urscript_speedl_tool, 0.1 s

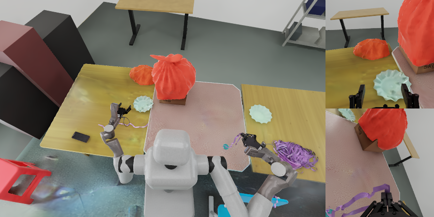R 467 950 377, -40 36 84, 44 -73 52, 2. L -314 1052 662, 27 25 93, 96 4 -28, 70. Camera 1307, -2 86 51, 100 2 0

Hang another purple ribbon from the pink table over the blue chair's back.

speedl(in_tool([-0.046, -0.044, -0.257, -0.19, -0.87, 0.40]), a=5) # right
rq_move(255) # right
speedl(in_tool([0.000, 0.000, 0.000, 0.00, 0.00, 0.00]), a=5) # left
rq_move(0) # left
